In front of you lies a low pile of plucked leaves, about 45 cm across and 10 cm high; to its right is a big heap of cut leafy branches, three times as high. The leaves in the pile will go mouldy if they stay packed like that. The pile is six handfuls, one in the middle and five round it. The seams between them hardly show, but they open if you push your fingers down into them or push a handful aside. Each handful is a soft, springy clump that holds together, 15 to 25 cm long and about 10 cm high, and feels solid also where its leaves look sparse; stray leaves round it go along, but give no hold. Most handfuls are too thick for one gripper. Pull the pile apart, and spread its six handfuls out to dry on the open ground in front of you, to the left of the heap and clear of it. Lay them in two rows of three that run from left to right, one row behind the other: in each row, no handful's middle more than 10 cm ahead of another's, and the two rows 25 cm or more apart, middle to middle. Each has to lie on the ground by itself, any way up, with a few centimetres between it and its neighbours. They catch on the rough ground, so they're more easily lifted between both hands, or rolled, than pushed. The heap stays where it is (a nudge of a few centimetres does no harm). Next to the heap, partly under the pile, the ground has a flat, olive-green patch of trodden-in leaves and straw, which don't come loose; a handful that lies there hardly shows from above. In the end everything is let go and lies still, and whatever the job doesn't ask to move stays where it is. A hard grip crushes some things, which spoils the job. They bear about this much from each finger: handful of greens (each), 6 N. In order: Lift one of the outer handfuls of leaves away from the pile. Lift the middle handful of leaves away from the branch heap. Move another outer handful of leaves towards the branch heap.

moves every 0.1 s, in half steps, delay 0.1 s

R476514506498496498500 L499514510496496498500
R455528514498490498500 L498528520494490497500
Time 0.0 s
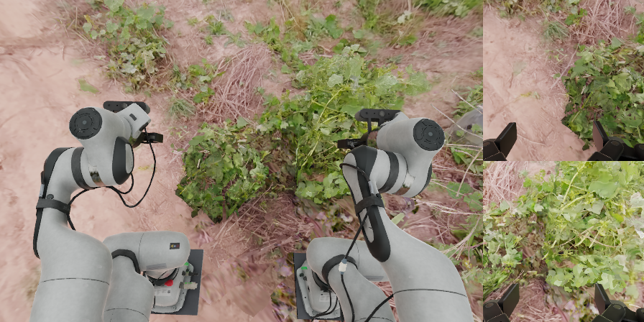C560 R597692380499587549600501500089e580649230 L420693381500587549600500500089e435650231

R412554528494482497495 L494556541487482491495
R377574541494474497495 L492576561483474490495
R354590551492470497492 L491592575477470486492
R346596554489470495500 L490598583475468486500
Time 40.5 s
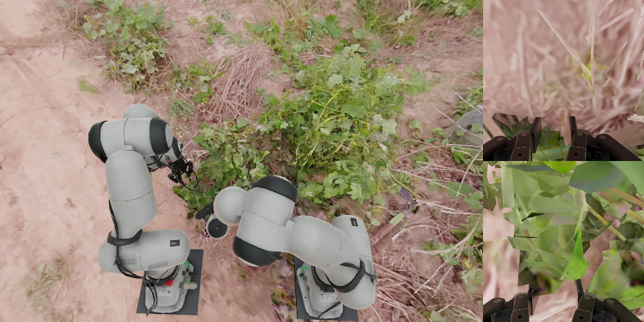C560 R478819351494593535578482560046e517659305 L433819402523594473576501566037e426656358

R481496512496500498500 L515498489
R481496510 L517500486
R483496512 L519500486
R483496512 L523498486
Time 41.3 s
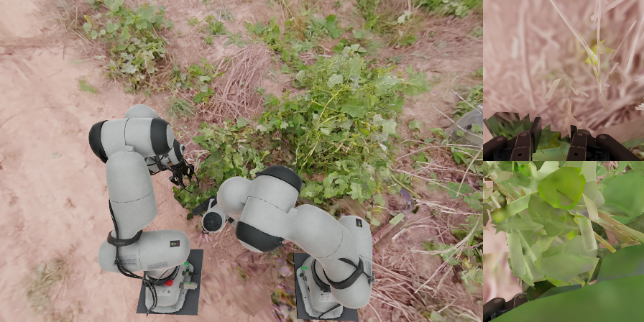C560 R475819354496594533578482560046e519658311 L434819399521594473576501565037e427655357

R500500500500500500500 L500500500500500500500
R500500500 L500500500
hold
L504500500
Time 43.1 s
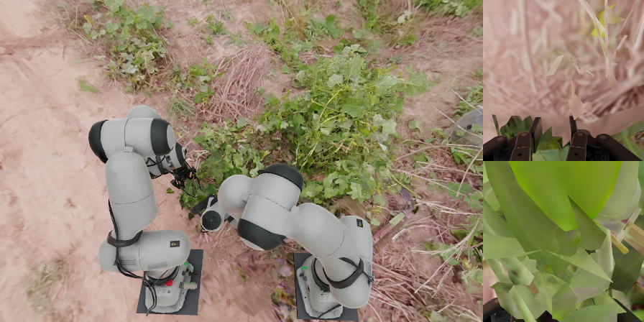C560 R473817355495594533578482560046e521657312 L437818393521594473577502564037e428653356

R502470502 L516466495502494496500
R506476499 L516472495502494496500
R508484497 L515480493500494496500
R508490497 L515486493500494496500
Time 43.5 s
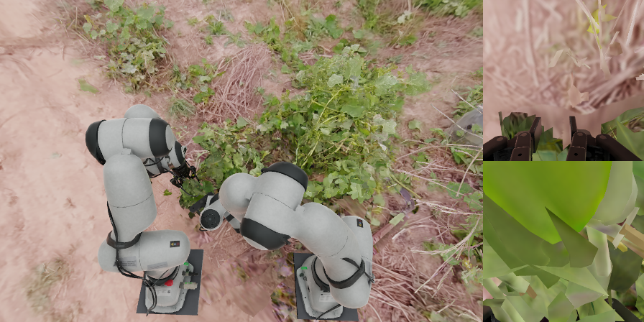C560 R472813356495594535578482560046e522654312 L437815393521594474577501564037e428650353

R506494497 L516492495500494496500
R506494497 L516494497500494496500
R504494498 L516494497500494496500
R504494498 L516494497500494496500
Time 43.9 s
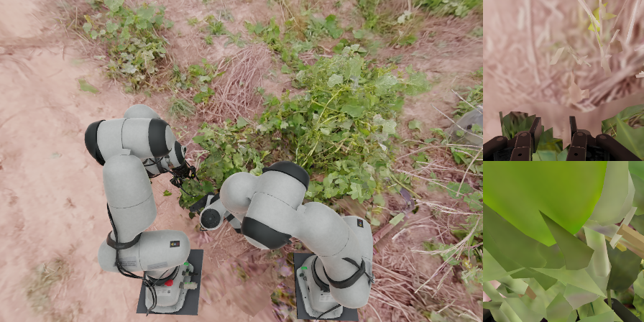C560 R473813356495594534578482560046e523654312 L437814393521594474576501564037e428649353

R502496498 L514494497500494496500
L510494497
L506496497
L502496496
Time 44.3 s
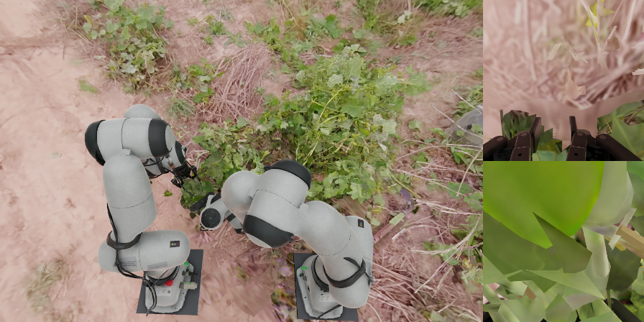C560 R473812355496594533578482560046e524653313 L439814393522594474575501566037e428649353

hold
hold
hold
hold
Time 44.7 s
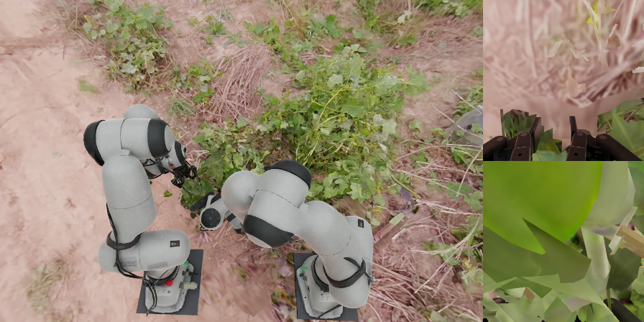C560 R473812355496594533578482560046e524653313 L439813393523594474574500567037e428649352

hold
hold
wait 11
R490502505 L490502505
R483502508 L481502508
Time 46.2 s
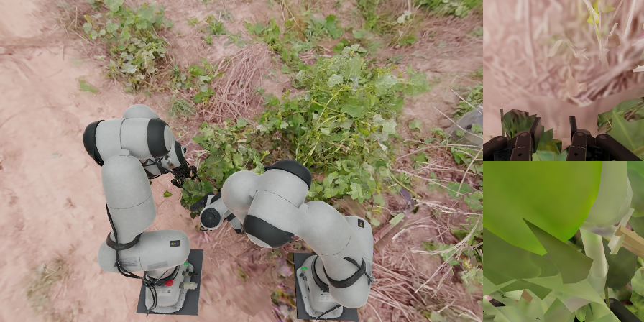C560 R473812355496594534578482560046e524653313 L439813392523594474575500567037e428649352

R465502513 L463502515
R451504517 L448502521
R446512519 L442508525
R446520519 L444514525
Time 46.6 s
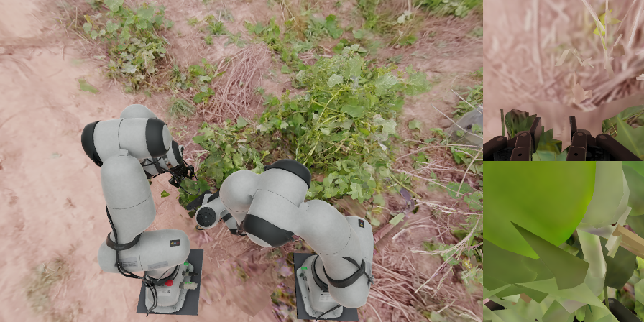C560 R469811357496594534578481560046e524653314 L435813393524594475574499567037e427649352

R459532516 L458528520
R473540509 L469540515
R484540505 L481544510
R488534503 L487546509
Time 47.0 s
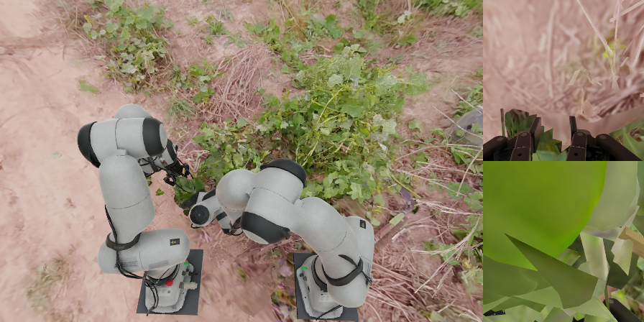C560 R463814359496594534578481560046e522657316 L430813395524594476574498568037e424649352

R494524497 L483538514
R497514490 L478530520
R504506482 L470524529
R510504475 L463520534
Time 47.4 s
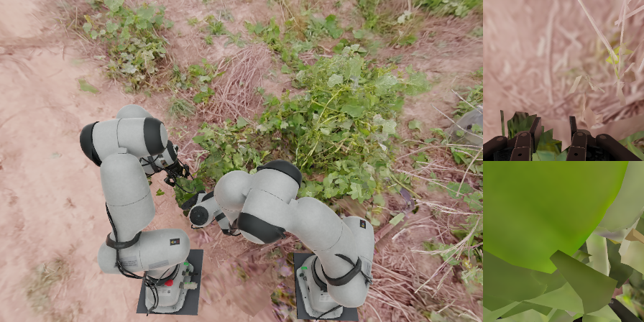C560 R464817360497594534577480560046e520659316 L430816396525594475574499568037e424652355

R519504466 L457520540
R528504459 L452520543
R536502455 L448520547
R538500454 L446522549
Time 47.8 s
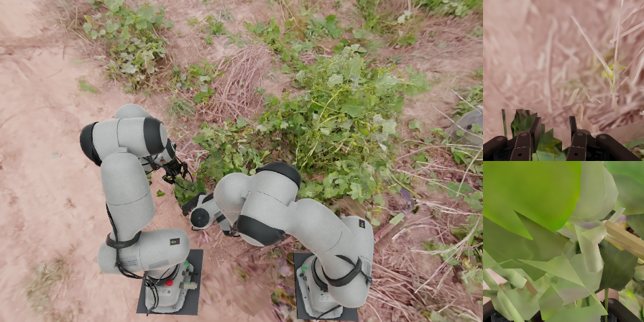C560 R464817357497594534577481560046e520659315 L427815400525594475574498568037e423653355

R531496463 L453524538498504504500
R526494472 L463524530500504504500
R520492478 L468526521500504504500
R518492482 L473524516501504506500
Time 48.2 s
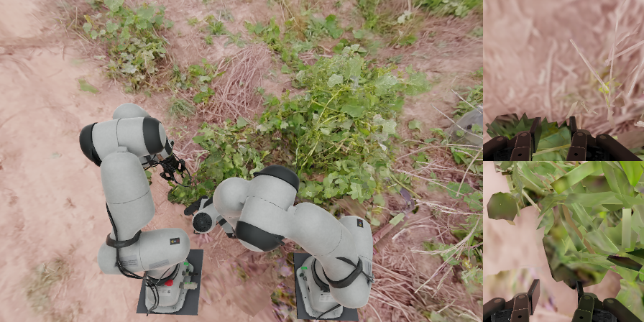C560 R466818354497594535577480560046e519659312 L424815403526593475573498568037e422655356

R518492482 L473522516501504506500
R518492480 L474522518501504506500
R518490482 L475520516
R513490487 L483518514
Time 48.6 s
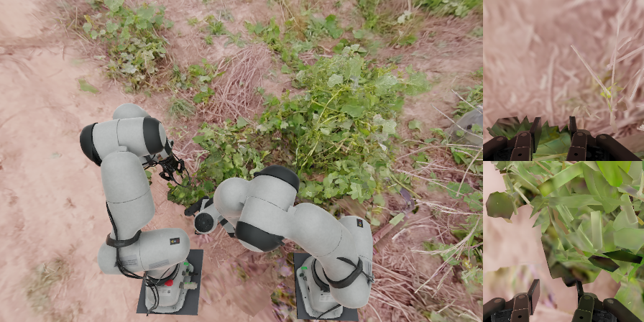C560 R468818353496594534577482560046e519659312 L422816404524594474575499566037e421656357

R505490493 L491512507
R502492498 L498504504
R498496502
L502494500
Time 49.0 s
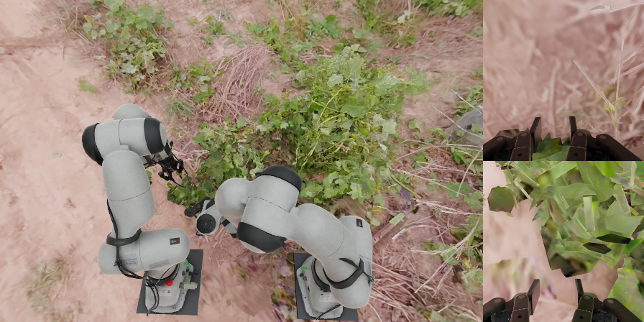C560 R469817352496594533578482560046e520657311 L420819405523594474575500566037e421658359

R498504502 L502494498
R500504502 L502494498
R500504502 L502494498
R500504502 L504494498
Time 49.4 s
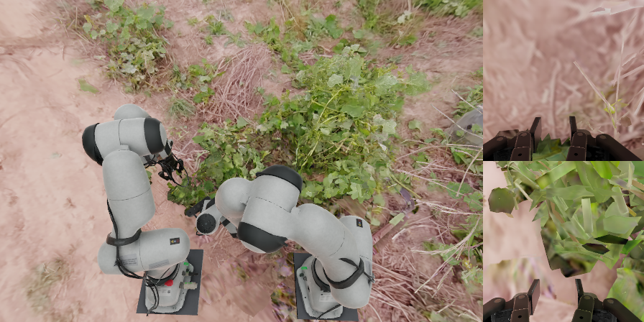C560 R469817352495594534578482560046e520657311 L420819405523594474575500566037e421658359

R498504502 L504494498
R498504502 L504494496
R498504502 L504494496
R498504502 L504494496
R498504502 L503496494
R498504502 L503496494
R498504502 L501498494
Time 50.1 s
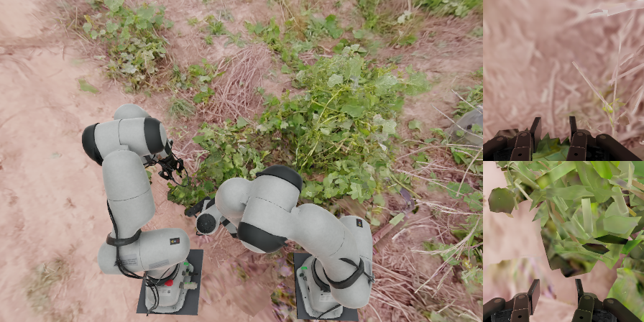C560 R469817352495594534578482560046e520657311 L420818406523594475575500566037e421658359

R498504502
R498504502
R498504502
R498504500
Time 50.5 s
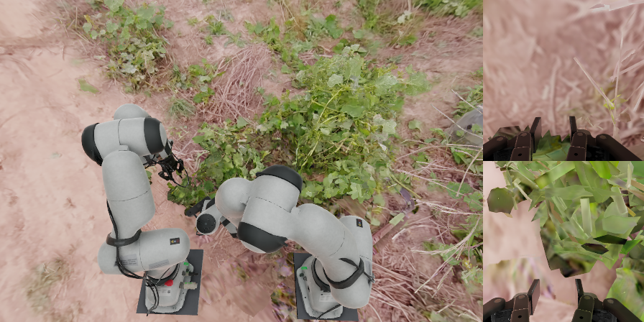C560 R469817352496594534578482560046e520657311 L421818405523594474575500566037e421657358

R498504500
R496504500
R496502500
hold
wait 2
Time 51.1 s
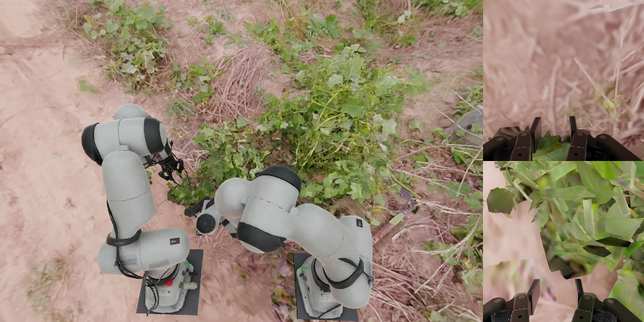C560 R469817352496594534578482560046e520657311 L421818405523594474575500566037e421657358

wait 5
R502476500 L500484502
R502454500 L500468502
R502412500 L500434500
R504372500 L500404496
R512340495 L501382492
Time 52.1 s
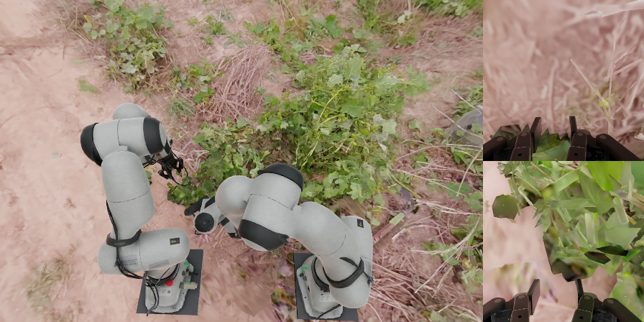C560 R467814353495594534578482561046e523655312 L420815406523594475575499566037e421655356

R521324490 L499370488
R531320489 L503370488
R537326491 L507374489
R554350523492496499500 L529388505500494498500
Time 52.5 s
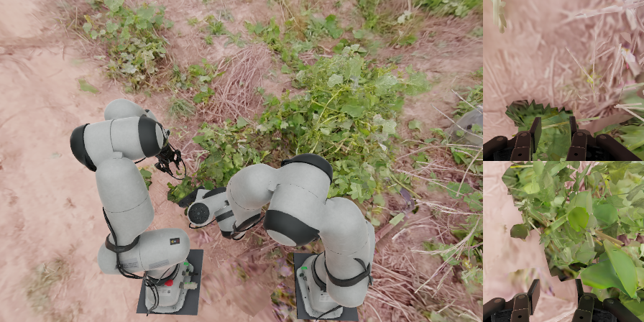C560 R465791354495594535578482560046e537641312 L420798407523594476575499567037e423645348

R570374558484490497500 L548400524502486498500
R587418598478484498500 L570426542506480495500
R596452628476482496500 L589446556507474493500
R597478640474482496500 L605462567509472489500
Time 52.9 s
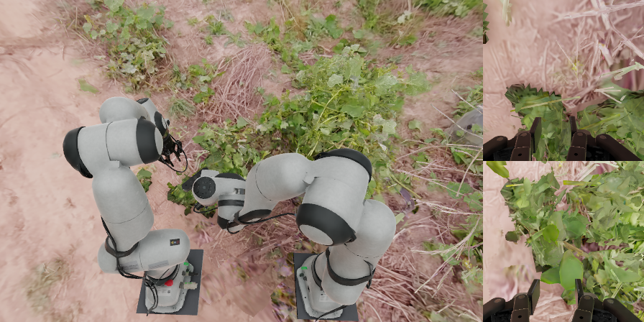C560 R472773365495596527574485566046e552632311 L426783412524595479570498571037e426638340

R589492638474480496500 L607472577511470489500
R577496638472480497500 L604478583513468489500
R563500639470478497500 L598480587513466489500
R541530617476482498500 L584494579511472489500
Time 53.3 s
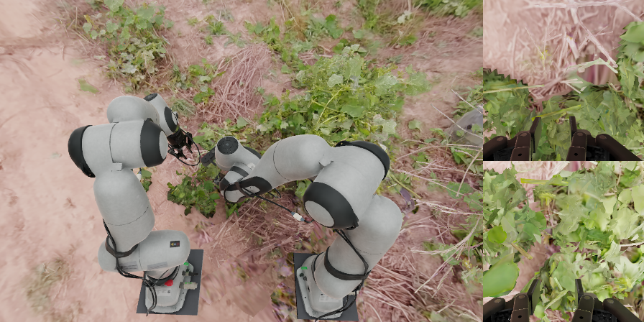C560 R489771388496599514566492574046e558632318 L440779420528595488559492580037e430637339

R523558596482488502500 L573508572507478489500
R501578554488494501500 L549522554505486491500
R488582519492496503500 L530532541501492492500
R478556502494498503500 L517530533501494494500
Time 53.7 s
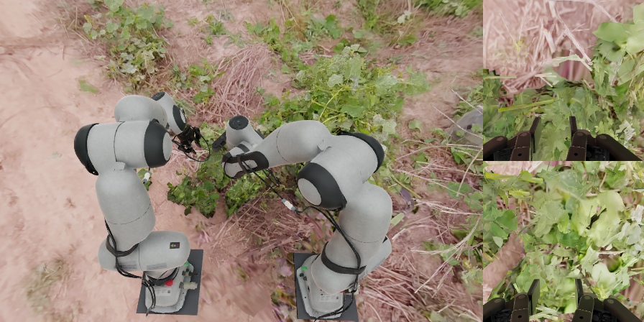C560 R497776402497600505562498579046e558636328 L449779427531595495552488585037e432638340

R476530498 L513522529501496494500
R482508502 L513512529501496494500
R484496503 L514506527501496492500
R488496503 L514504527501496492500
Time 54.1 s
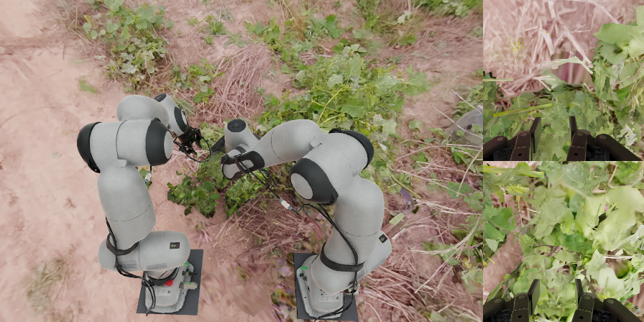C560 R495782402497600503561499579046e555640332 L449781427531595495551488585037e432639342

R490498501 L514504525501496492500
R492500499 L512506521
R494500499 L509508513
R496500498 L505506508
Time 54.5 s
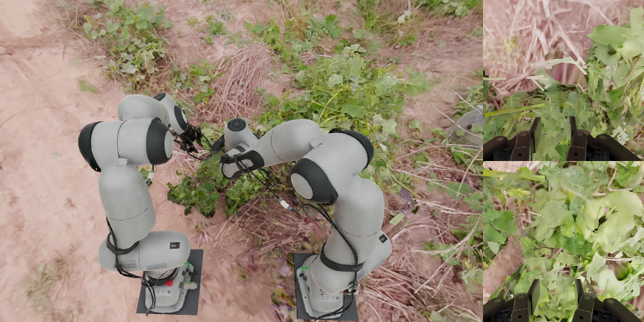C560 R494782402496600503561500579046e555640332 L451781430533594496548486586037e432640343

R496500498
R498502498
L499494494
L497494494
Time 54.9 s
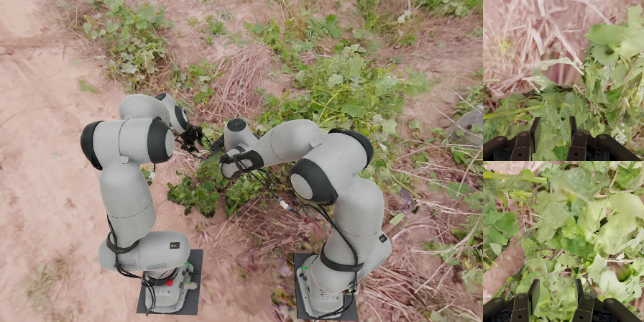C560 R493782402496600503561500579046e555640332 L451783431534594496549486586037e432642345

L497494494
L497494494
L498494496
L496494496
L496494496
L498494496
L498496496
L500498496
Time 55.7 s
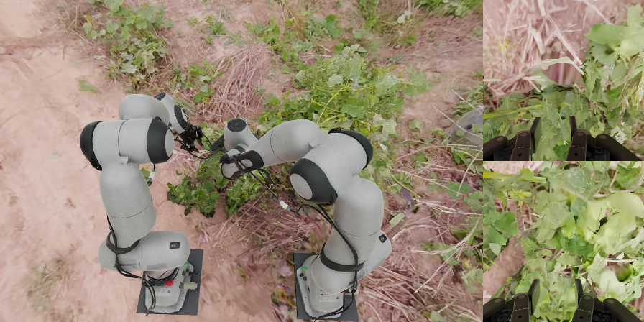C560 R494782402496600503561500579046e555640332 L451782431534594496549486586037e432641345

L499500494
L499502494
L499502494
L499502494
L500500496
hold
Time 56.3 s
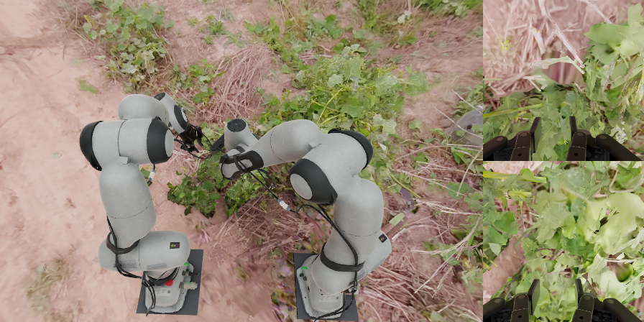C560 R494782402496600503561500579046e555640332 L451782431534594496549486586037e432641345

hold
hold
hold
hold
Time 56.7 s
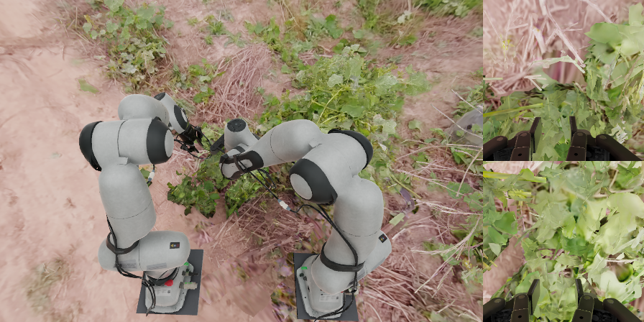C560 R494782402496600503561500579046e555640332 L451782430534594496549486586037e432641344

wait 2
R500504498 L498508500
R500510498 L498514500
R500516496 L498520500
R498522496 L496524502
R498524496 L496528504
R496524498 L497530506
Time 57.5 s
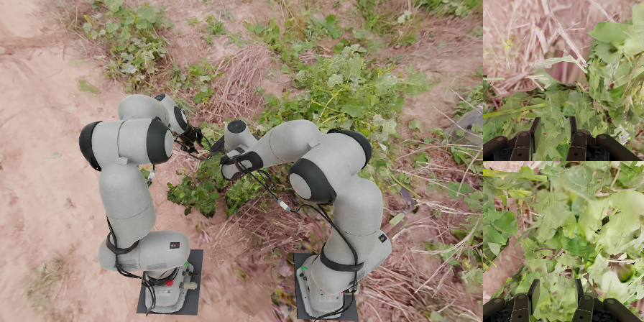C560 R494784402496600503561500579046e555641333 L451783429534594495549486586037e432641344

R498524498 L497534508
R496522498 L497536508
R496522500 L497536508
R496516500 L497530510
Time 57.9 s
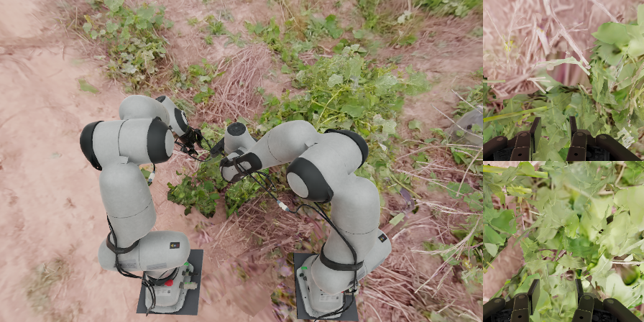C560 R493787401495600503561500579046e554642334 L451785429534594496550486586037e432642345

R498516502 L497530510
R498516502 L499530510
R498520502 L499532512
R496522502 L499534512
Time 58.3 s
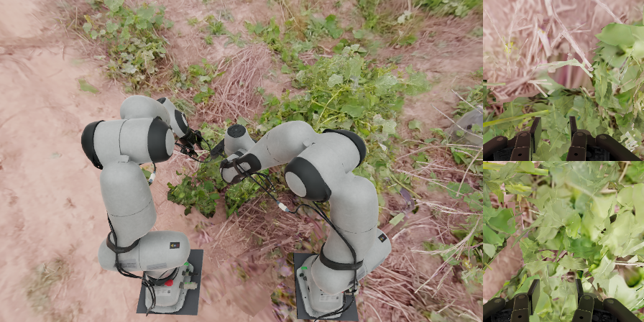C560 R493789401495600503561501580046e553643335 L450787428534594495550486586037e431643346

R496524502 L499534512
R496522502 L499532512
R496522504 L501532514
R497520506 L501532514
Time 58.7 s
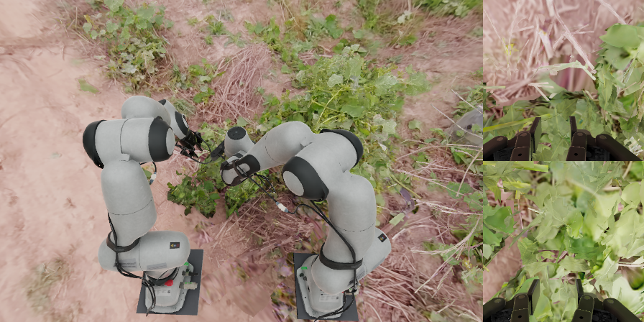C560 R493792400495600503561501580046e552644336 L450790428533594495550487586037e431644348

R497520506 L503532516
R495522507 L503534516
R495518509 L503530516
R495518509 L506530518
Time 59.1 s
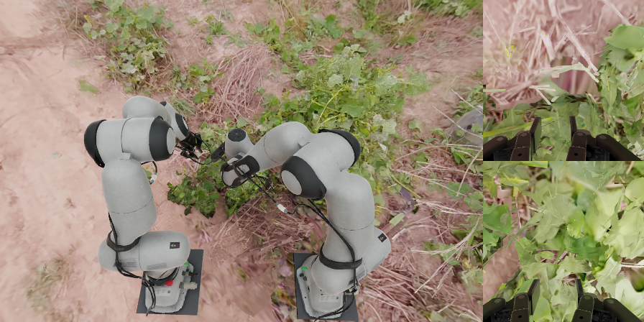C560 R493795400495600503561501580046e551646337 L449792428533594495550487586037e431645349

R495520509 L506530518
R495522511 L506530520
R493524511 L506532520
R493520511 L506530522
